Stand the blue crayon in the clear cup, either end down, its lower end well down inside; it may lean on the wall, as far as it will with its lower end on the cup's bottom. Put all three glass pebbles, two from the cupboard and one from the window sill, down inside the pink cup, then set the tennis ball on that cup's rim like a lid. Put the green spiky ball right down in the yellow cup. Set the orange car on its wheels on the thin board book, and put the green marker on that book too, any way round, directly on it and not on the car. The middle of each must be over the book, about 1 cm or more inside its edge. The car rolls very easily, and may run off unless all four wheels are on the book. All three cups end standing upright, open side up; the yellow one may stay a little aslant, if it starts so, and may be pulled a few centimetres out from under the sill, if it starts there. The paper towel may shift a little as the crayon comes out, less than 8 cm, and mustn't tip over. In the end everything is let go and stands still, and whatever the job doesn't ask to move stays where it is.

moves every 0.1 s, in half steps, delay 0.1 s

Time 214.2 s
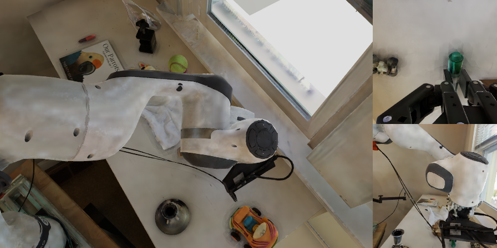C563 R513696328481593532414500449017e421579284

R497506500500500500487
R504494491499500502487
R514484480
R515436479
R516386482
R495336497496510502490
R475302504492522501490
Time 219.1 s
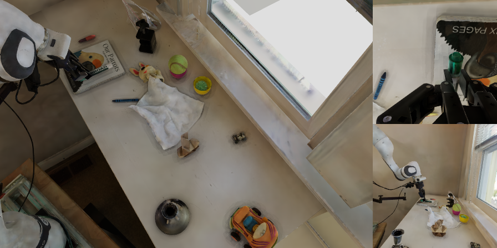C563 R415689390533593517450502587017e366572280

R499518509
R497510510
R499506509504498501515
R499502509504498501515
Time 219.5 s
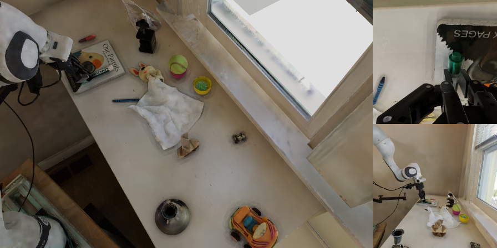C563 R415692390532593516450502587017e368572282

R499500509504498501515
R499500509504498501507
R499482504
R502464501
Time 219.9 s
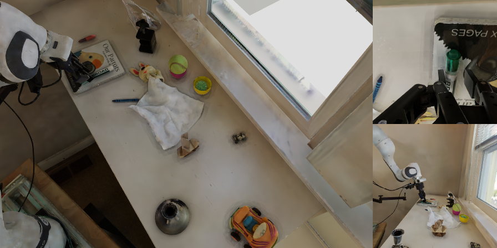C563 R415691391532593518450501586032e367572281

R526444474502512497500
R549430449500526493500
R570436419499544487500
R580448405500558483500
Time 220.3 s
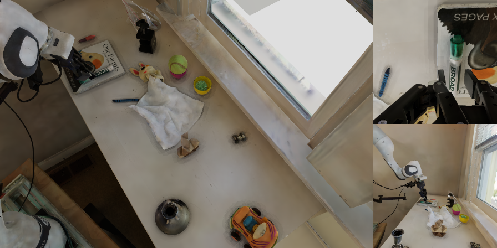C563 R419686389534593517457500590032e365572279

R583468394502564480500
R586484389505564476500
R567504405504548481500
R549518424502532487500
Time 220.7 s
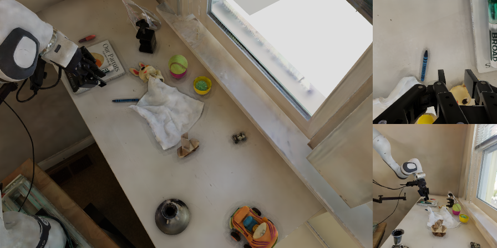C563 R432682377545589506485501599032e356574277

R526514450501518491500
R512508472502510494500
R506500485502504497500
R503498490
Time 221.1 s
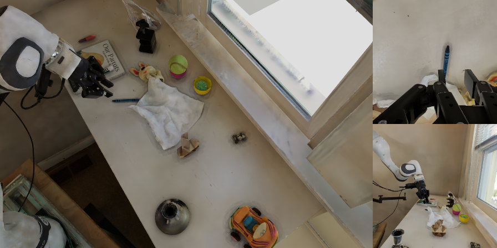C563 R436684371548587501495501600032e352576277

R501496491
R501498491
R501498491
R500498493
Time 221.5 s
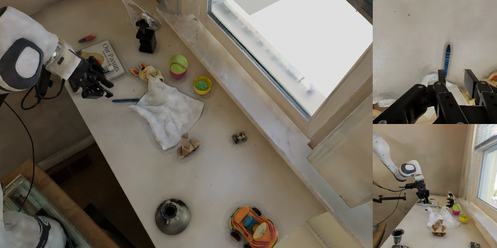C563 R437684370549587502495501600032e351576277

R498498496
hold
R496500502
R496502502
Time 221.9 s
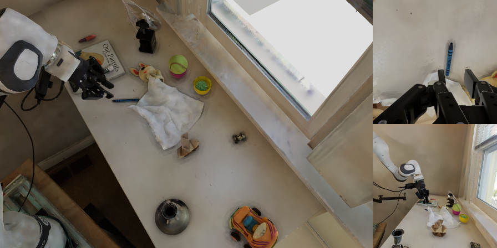C563 R437684369550587502496500600032e349577277

R496502502
R497502500
hold
hold
hold
